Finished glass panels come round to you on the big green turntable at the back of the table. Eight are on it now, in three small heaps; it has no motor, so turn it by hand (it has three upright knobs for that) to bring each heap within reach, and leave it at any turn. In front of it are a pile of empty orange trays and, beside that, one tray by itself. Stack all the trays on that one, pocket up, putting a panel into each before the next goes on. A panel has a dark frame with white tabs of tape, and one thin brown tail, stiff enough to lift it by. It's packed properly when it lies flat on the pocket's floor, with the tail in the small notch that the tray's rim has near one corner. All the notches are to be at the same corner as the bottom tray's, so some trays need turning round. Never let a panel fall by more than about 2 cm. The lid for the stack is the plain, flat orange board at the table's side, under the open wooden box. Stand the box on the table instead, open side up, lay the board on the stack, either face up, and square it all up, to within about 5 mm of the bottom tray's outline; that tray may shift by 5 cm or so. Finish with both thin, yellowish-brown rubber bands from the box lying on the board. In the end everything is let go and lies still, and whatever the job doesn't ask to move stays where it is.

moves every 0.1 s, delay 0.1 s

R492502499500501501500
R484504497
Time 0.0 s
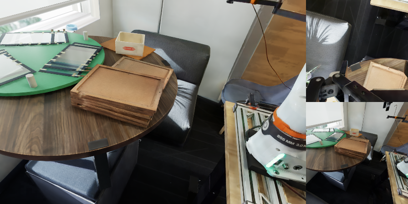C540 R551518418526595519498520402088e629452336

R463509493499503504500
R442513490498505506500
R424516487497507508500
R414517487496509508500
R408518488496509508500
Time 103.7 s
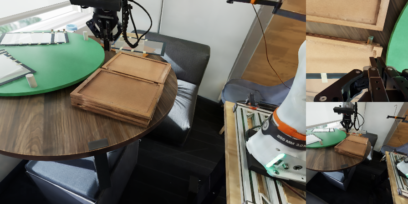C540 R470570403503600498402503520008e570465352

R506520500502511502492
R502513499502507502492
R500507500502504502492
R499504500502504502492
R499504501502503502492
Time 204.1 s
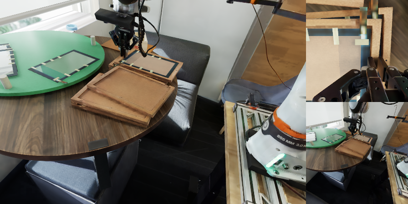C540 R480585427499600500408499539012e570469364

R483492497500496499490
R483492497500496499490
R482492496500496499490
R482492496500496498490
R484492497500496498490
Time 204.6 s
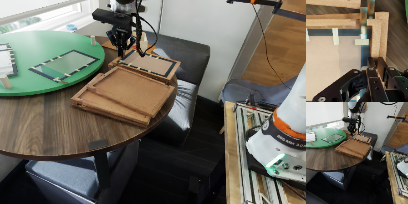C540 R478585426499600500407499536012e569470364

R487492498500497498490
R490492499
R491492500
R492492500
R492492500
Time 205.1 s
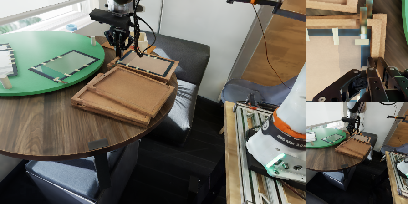C540 R476585425499600500406499534012e568471364

R493492500
R496493501
R499493503
R502494504
R504495504
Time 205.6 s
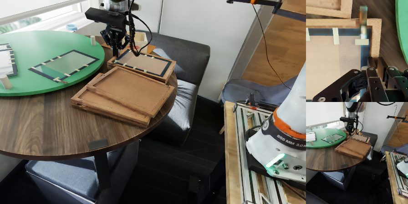C540 R473584424500600500406500533012e567472364

R504497503
R504499501
R504499500
R503500499
R503500499
R503500499
R503500499
R503500499
R503500499
R503500499
R503500499
R503500499
R502500499
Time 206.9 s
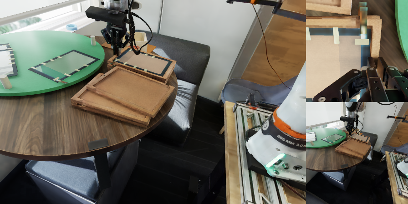C540 R474583425501600500406501533012e567472364

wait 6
R497499500
R496499499
R494500499
R493500499
R492500498500499501490
R490500498
R491501498
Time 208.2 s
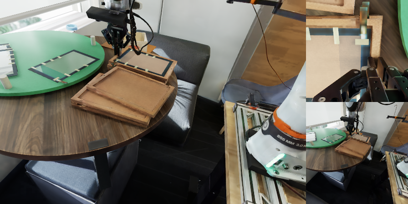C540 R475583425501600500405501532012e567471364

R491502499
R492503500
R492504500
R492505500
R492506500
R492506500
R492506500
R492506500
R492506500
R492506500
R492506501
R492505501
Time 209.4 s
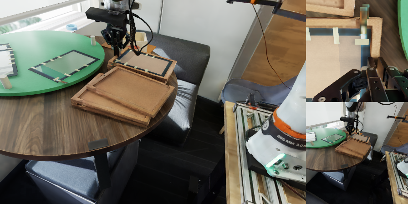C540 R474584424501600500405501532012e567472364

R493503502
R494501502
R495500503
R497500502
R498500502
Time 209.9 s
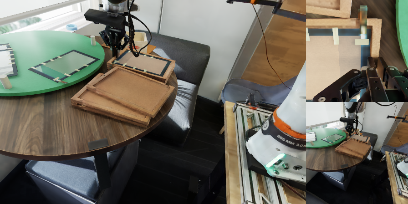C540 R473585424500600501405500531012e566472364

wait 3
R502500500
R502500499
R502500499
R502500499
R502500499
R502500499
R502500499
R502500499
R502500499
R502500499
R502499499
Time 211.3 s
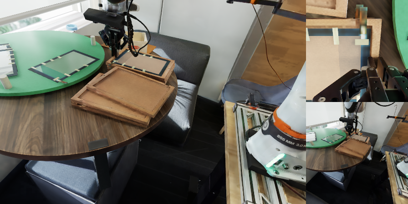C540 R472585425500600500405500532012e566473364

R503498499
R503497498
R503497498
R503497498
R503497498
R503497498
R503497498
R503497498
R503497498
R503497498
R503497498
R503497498
R502497498
R502497499
R501498499
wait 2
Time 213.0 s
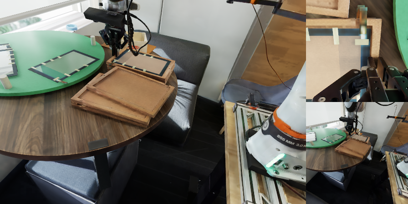C540 R472584425500600500405500532012e566472364

hold
hold
hold
R500501500500500500514
R500501501500500500514
R500501501500500500514
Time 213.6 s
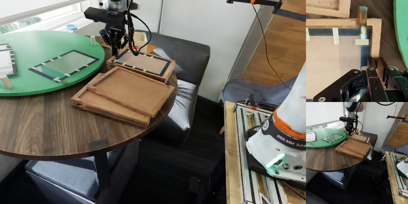C540 R473584424500600500405500532019e566472364

R500502501500500500507
R500504501
R500506501
R500505501
R499504501
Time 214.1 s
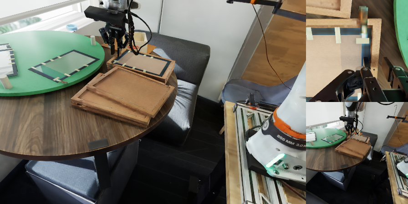C540 R473583424501600500405501532026e567472364

R498503502
R497502502
R497502502
R497494502
R497486501
R500480484502489499500
R504475467504479498500
R511478444506466495500
R518483427507458493500
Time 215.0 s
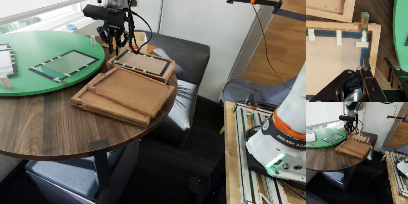C540 R472580418501600502402500518026e569469361

R524489418508453492500
R527492417508451491500
R527494420508450491500
R526494423507450491500
R525494425506450490500
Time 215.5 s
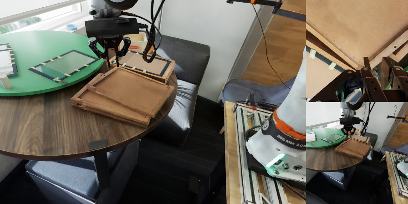C540 R477578386509599513409513461026e576462351

R524494427506450489500
R523494433505454488500
R522494439505457488500
R518493457504467490500
R514492472503475492500
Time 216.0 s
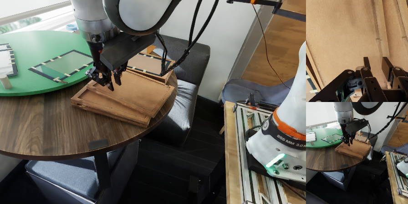C540 R484579356512597523448526419026e581458343

R511492490503485495500
R508493502503491497500
R506493507502495498500
R505493507502496498500
R505493506502497498500
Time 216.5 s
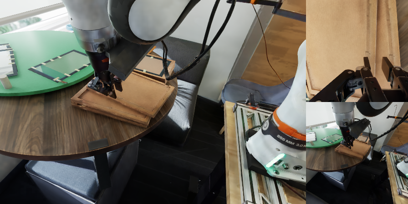C540 R485579353513596524455528415026e582458341

R504493506502497499500
R503493505502498499500
R502495504
R502497501
hold
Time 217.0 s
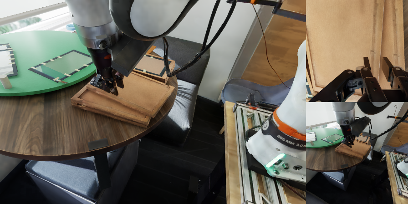C540 R486576355514595526458530414026e583457341

hold
R500502499
hold
hold
hold
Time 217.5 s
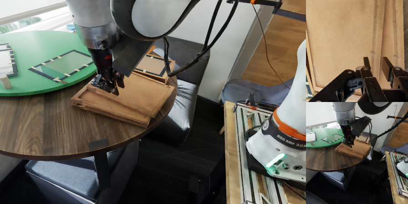C540 R486577355514595527458530414026e583457341

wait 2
R499507500
R499513499
R499517499
R497519499
R495519499
R493519499
R493516498
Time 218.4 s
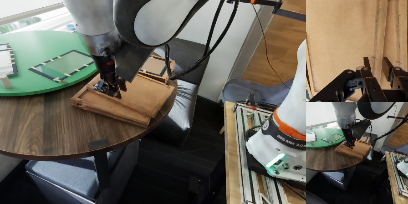C540 R488581355515595527459531414026e582458341

R493516498500501503500
R493515498500501503500
R493514498
R493511498
R493509499
